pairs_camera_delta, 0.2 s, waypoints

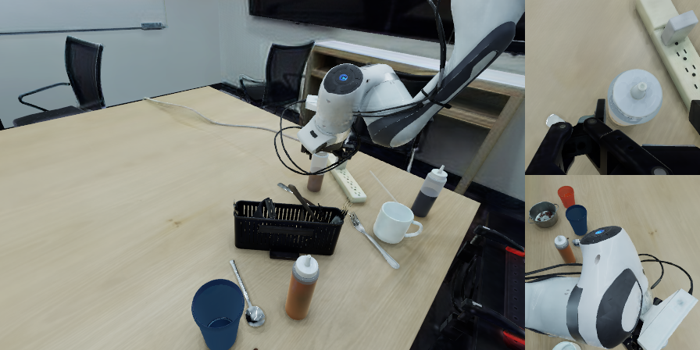R 190 -50 815, 11 38 92, 97 17 -18, 80. Camera 546, 5 -82 -58

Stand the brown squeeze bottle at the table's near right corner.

position x=-9 y=+3 z=+22 rotation rx=+1.7 ry=-0.2 rz=+0.6 grip=+1
